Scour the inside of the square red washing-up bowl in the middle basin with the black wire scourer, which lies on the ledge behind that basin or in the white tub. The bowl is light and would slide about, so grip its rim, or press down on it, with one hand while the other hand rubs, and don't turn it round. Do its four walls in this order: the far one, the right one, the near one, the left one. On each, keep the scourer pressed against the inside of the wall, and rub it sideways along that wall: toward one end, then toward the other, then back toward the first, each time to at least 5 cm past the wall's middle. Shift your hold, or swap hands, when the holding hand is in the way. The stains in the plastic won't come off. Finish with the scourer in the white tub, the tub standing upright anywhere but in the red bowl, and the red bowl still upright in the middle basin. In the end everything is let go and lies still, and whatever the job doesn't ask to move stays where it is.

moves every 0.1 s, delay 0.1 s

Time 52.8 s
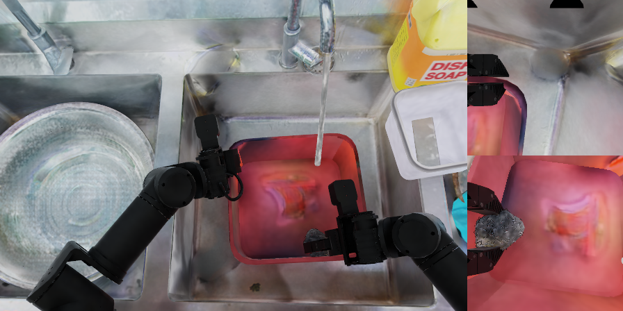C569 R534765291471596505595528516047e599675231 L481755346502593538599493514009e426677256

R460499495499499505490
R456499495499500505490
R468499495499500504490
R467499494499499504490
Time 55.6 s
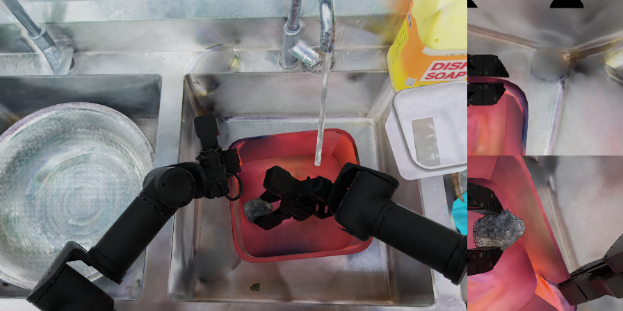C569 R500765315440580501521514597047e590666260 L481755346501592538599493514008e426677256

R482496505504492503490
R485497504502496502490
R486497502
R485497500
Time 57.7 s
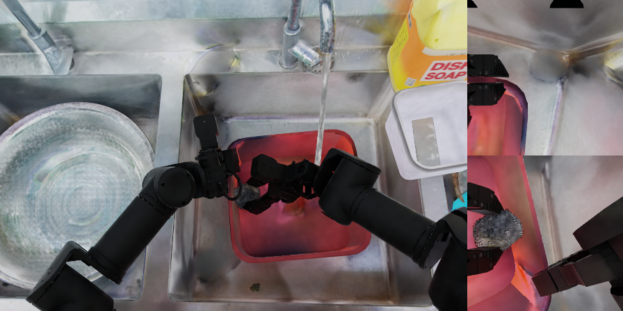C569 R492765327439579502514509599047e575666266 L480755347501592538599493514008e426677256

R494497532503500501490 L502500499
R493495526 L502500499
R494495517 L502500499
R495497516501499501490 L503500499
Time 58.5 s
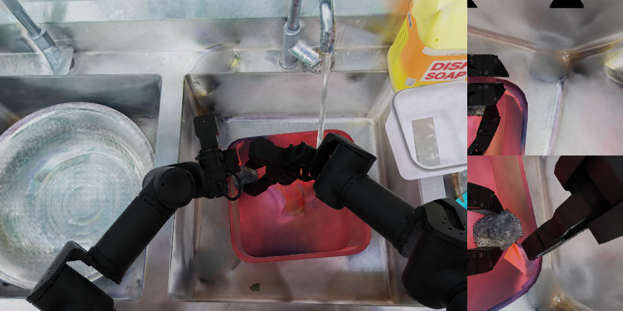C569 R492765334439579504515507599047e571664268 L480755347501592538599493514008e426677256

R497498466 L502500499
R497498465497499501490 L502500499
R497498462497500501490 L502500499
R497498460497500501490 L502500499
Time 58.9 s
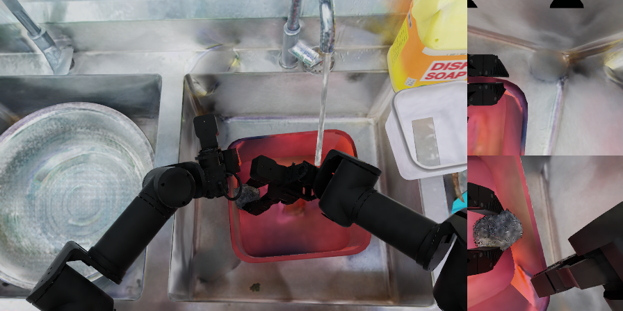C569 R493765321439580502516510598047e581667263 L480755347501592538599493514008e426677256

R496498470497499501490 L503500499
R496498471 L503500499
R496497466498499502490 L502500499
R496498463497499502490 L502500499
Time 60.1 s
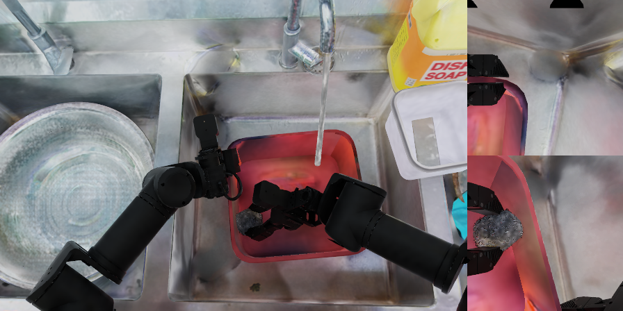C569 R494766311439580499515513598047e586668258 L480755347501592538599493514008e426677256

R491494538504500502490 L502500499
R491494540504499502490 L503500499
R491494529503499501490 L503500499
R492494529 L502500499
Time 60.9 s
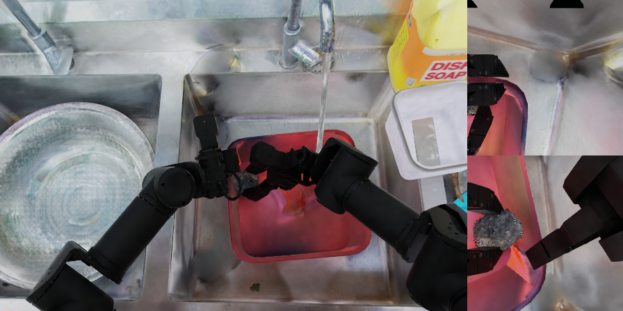C569 R492766336439579503514507599047e570665268 L480755347501592538599493514008e426677256

R504489507 L502500499
R516483494 L503500499
R530473487501502501490 L502500499
R536465484501506500490 L502500499
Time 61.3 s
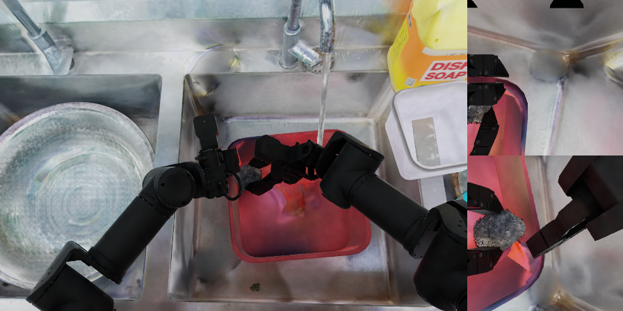C569 R498760335439579506516506599047e579663266 L481755347501592538599493514008e426677256

R530455487501510500490 L502500499
R523449491502514501490 L502500499
R520445494503515502490 L502500499
R522446493502515501490 L502501499
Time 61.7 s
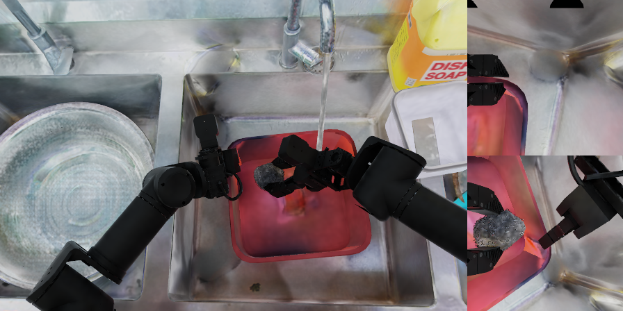C569 R510741331441579519536504593047e601660258 L481755347501592538599493514008e426677256

R522446494502515500490e526496476 L502500499
R521446495502515501490e519500477 L502500499
R521446495502516502490 L502501499
R524446496503516500490
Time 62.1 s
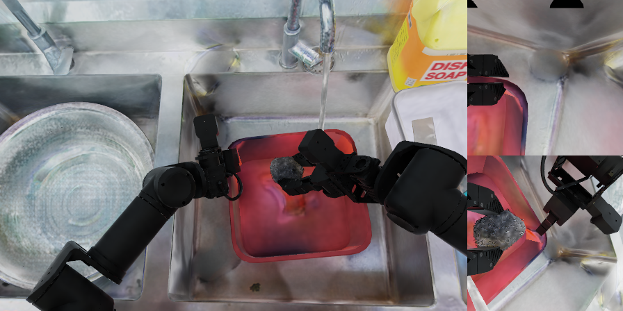C569 R520720328448579533557504582047e610659249 L481755347501592538599493514008e426677256

R524446497503516500490
R523446497503516501490
R522445497503516501490
R522445498502516502490
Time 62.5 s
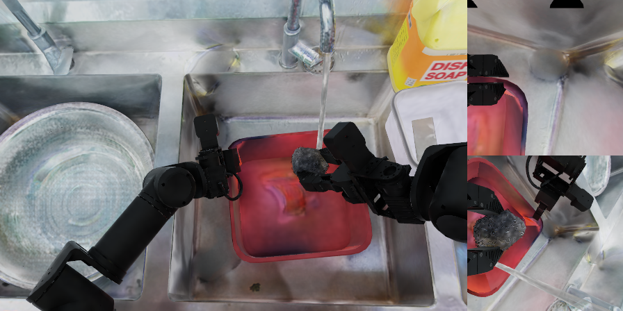C569 R530700324459579545574501567047e613659245 L481755347501592538599493514008e426677256

R524446500502516502490e510488504
R530449500502517501490e531467503
R542459501501515498490
R544466500499513497490
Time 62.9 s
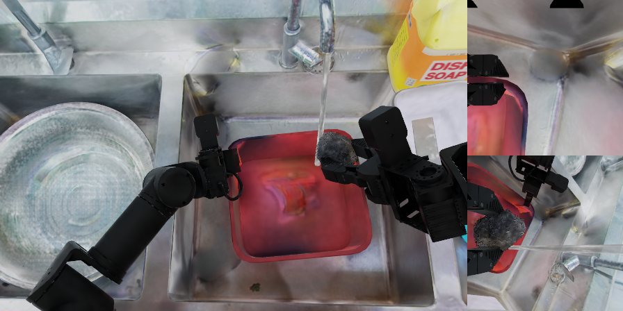C569 R542680322468578554587502549047e617654245 L481755347501592538599493514008e426677256

R544477504498510497490
R540487505499506498490
R539491505498506498490
R525495503498504499490e512483492
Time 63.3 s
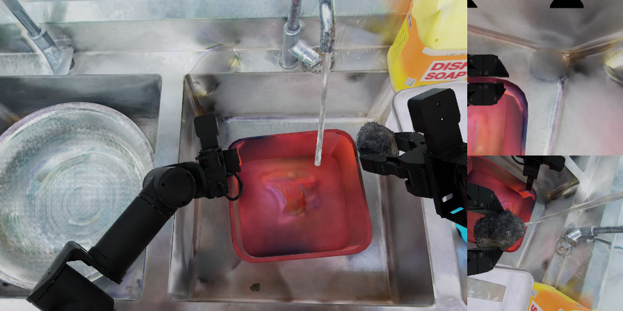C569 R558674323477581553592501539047e626644241 L481755347501592538599493514008e426677256

R525498505498502499490
R533500505498502498490
R539500506497504498490
R525500504498503499490
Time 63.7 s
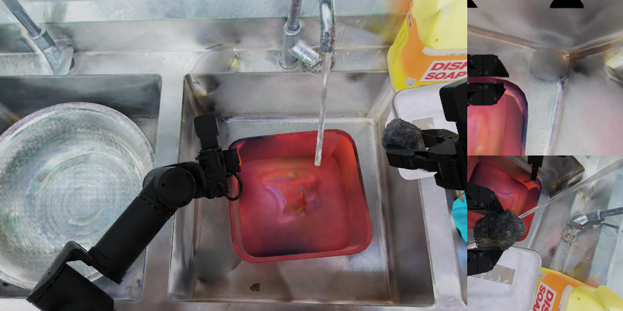C569 R570675324480584550593501537047e630638238 L481755347501592538599493514008e426677256

R525500504498502499490e509483492
R532501504497502499490e511478491
R539500506497503497490
R525500504498502498490
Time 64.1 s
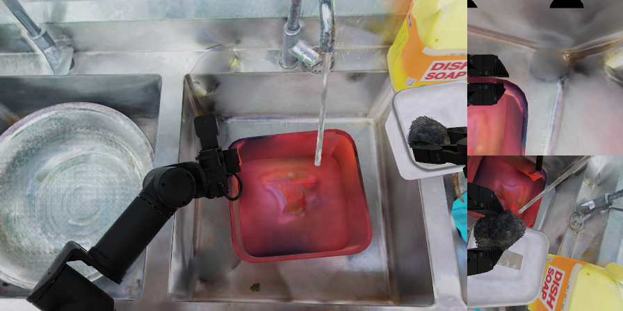C569 R581676325482587546594501535047e633632235 L481755347501592538599493514008e426677256

R520498504
R519498504499501499490e507481493
R518499504e508476493
R519499503499502498490
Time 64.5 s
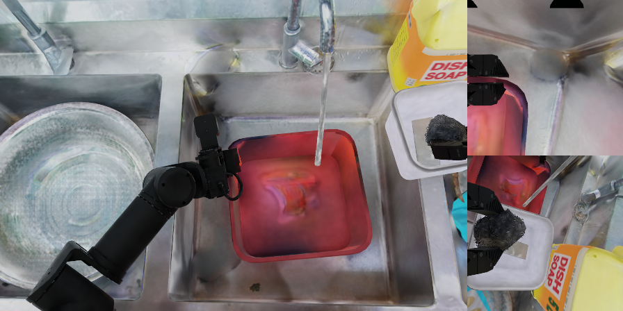C569 R588676326483588545594501534047e634628234 L481755347501592538599493514008e426677256

R513500502
R509499502
R509498502500501500490e504483496
R509499502e504480496
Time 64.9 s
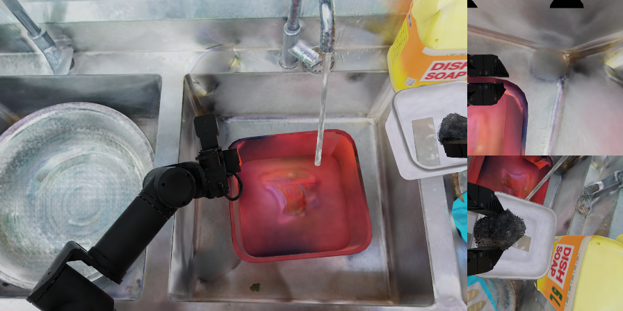C569 R592676326483588544595502532047e635624233 L481755347501592538599493514008e426677256

R511500502499501498490
R508500501
R504497503e502490498
R502498502e502490498
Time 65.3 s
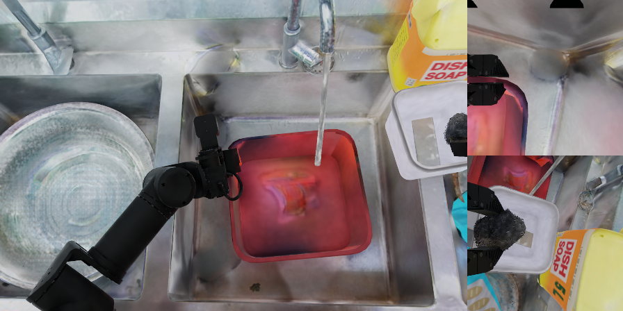C569 R595676326485589543595501531047e636620232 L481755347501592538599493514008e426677256

R502498501
R500498502
R500498502
R500499502
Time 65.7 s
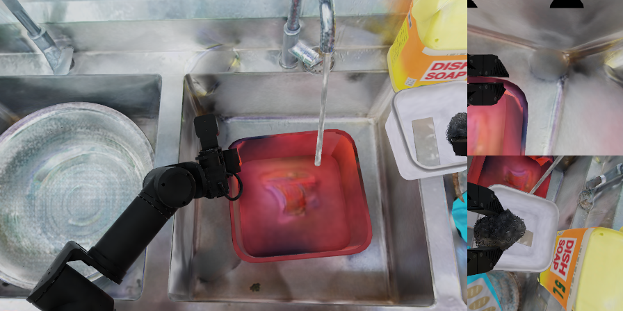C569 R595676327485589543595500531047e637618232 L481755347501592538599493514008e426677256

hold
hold
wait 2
R498511504496500498490 L501500499500500500538
R496522508491500497490 L501500499500500500538
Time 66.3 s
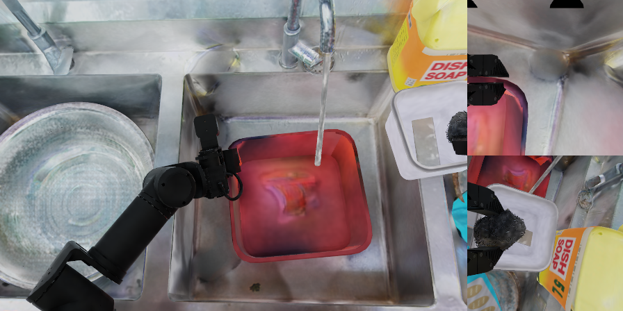C569 R597678327489590541595498531047e635621235 L481756346501592538599493514012e426677256

R488528513493499500490 L501499500500500500532
R491529516496499500490e489511522 L500498502500500500514
R495529510496500499490e493504514 L500498502
R496529510 L500490498
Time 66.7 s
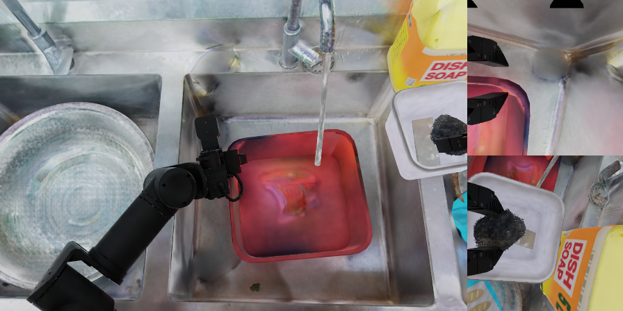C569 R593690332489594533595500531047e630629245 L481756346501593538599493514044e426677255

R495532511 L500481493
R495530507 L499481494
R496529506e497504503 L497476492
R496531508e497503504 L497469488502500500500
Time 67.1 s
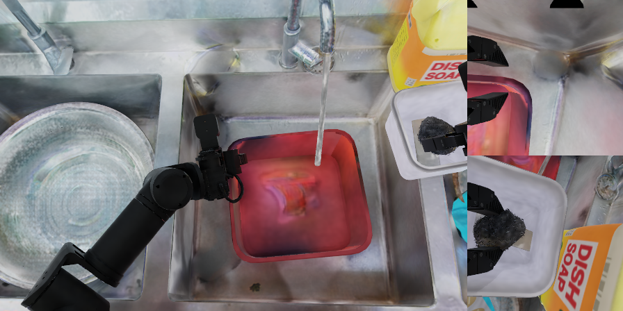C569 R591702337489594533595500531047e628633247 L481748342501593537599493514044e423677253

R498530507 L497468490
R498517503 L496469488504500499500
R498506499 L491468489506500499500
L491472488506500500500
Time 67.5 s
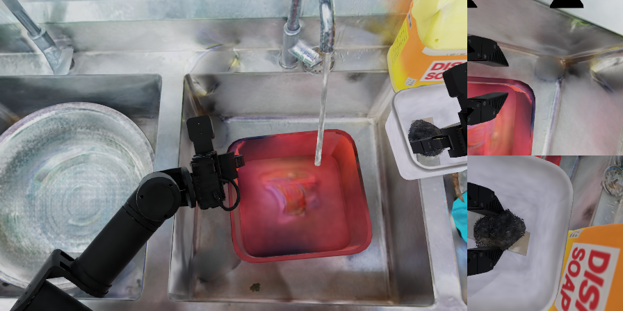C569 R591709338489594533595500532047e627635249 L479735337501591542599492514044e418677248

L495483493504500500500
L496486494504500499500
Re503493500 L493485495505500500500
Re503492500 L493485495504500500500
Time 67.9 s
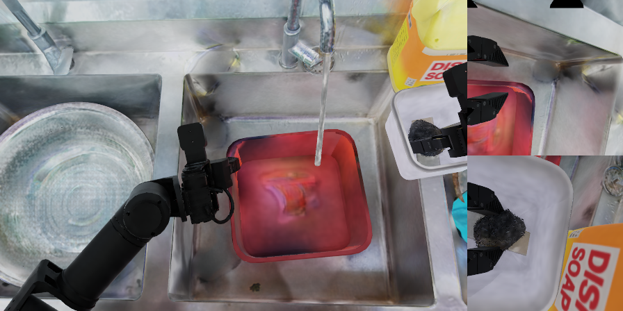C569 R590709338489594533595500531047e627634249 L477728334502588548599491513044e413677244

R503500499 L495488496503500500500
L495490497
L496492498502499500500
L496492499503499500500e497501493
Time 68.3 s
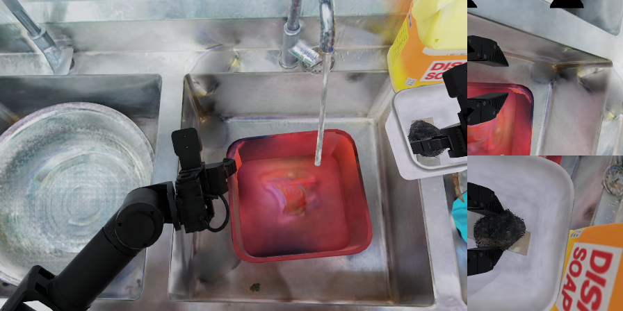C569 R591709338490594533595500531047e627633249 L476725332502586551599491512044e410676241

L496493498
L496493497502500500500
L496493498
L497496500
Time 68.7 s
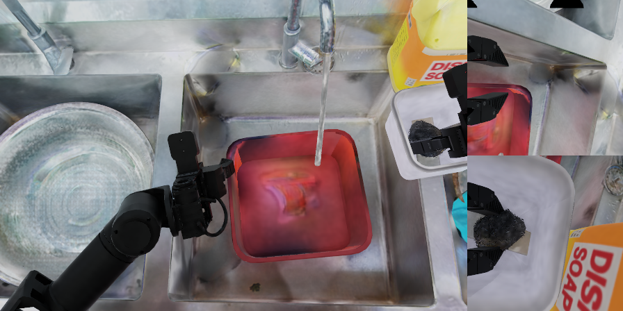C569 R591709338489594533595500531047e627632249 L475722331502585553599490512044e409676239

Re501495500 L498498501
Re501495500 L498499501
L498499501
L498499501
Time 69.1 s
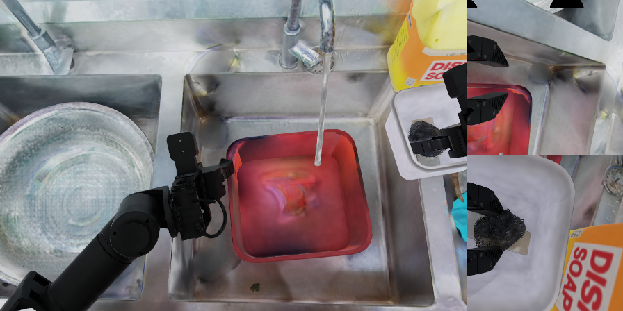C569 R591709338489594533595500531047e628632249 L475722331502585553599490512044e408676239

L498499501
hold
hold
hold
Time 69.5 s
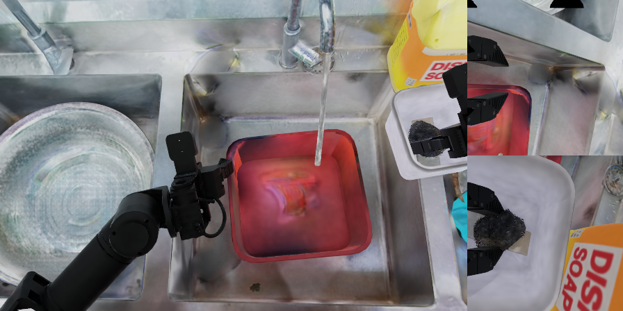C569 R591709338490594533595500531047e628632249 L475722331502585553599490512044e408676239

R500499500500500500526
R500499500500500500526
R500500500500500500522
R501500500500500500509
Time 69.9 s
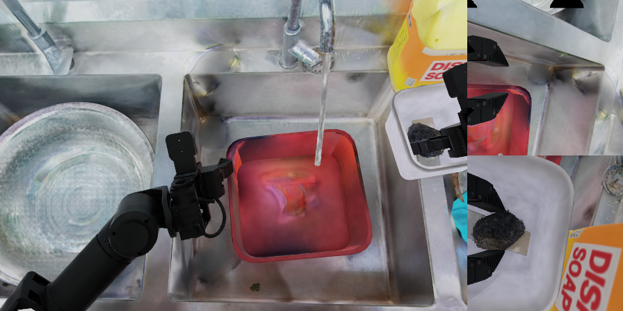C569 R591709338489594533595500531070e628631249 L475722331502585553599490512044e408676239

hold
hold
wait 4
R501487496
R503475491
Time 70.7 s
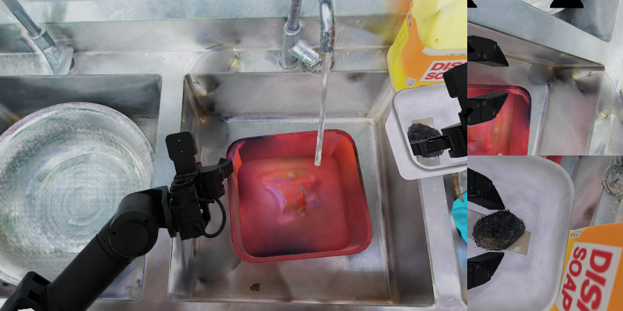C569 R591708337489594532595500531071e629630248 L475722331502585553599490512044e408676239

R506458489
R507449486
R508445486
R508446486
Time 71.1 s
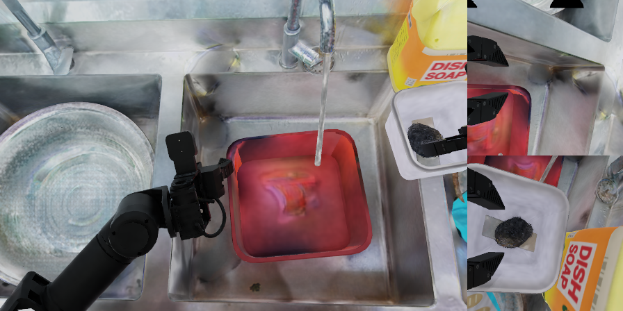C569 R593689330489594532595501531071e632623245 L475722331502585553599490512044e408676239

R507446486
R507445486
R506468493
R504490500
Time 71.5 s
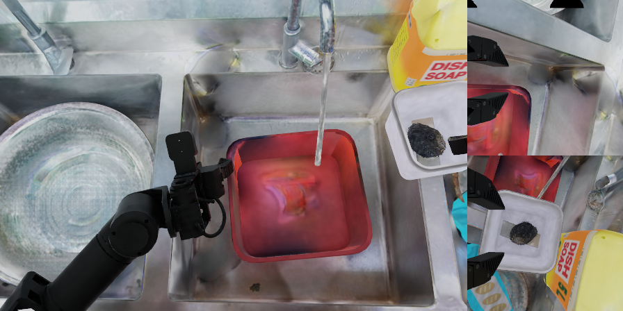C569 R595670325489594533595500531071e634616242 L475722331502585553599490512044e408676239

hold
hold
hold
hold
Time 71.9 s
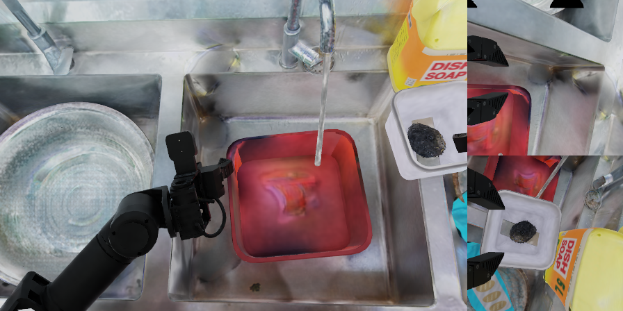C569 R595670325489594533595500531071e634615242 L475722331502585553599490512044e408676239

hold
hold
hold
hold
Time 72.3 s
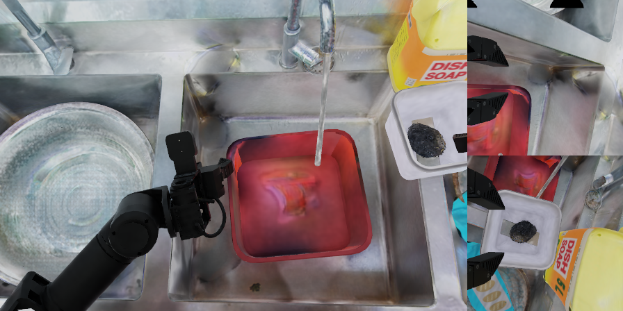C569 R595670325489594533595500531071e634615242 L475722331502585553599490512044e408676239

hold
hold
hold
hold
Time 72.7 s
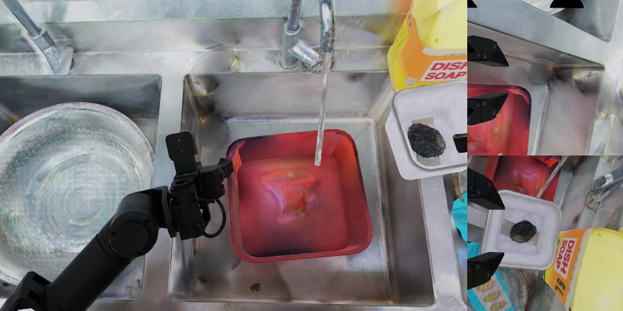C569 R595670325489594533595500531071e634615242 L475722331502585553599490512044e408676239

hold
hold
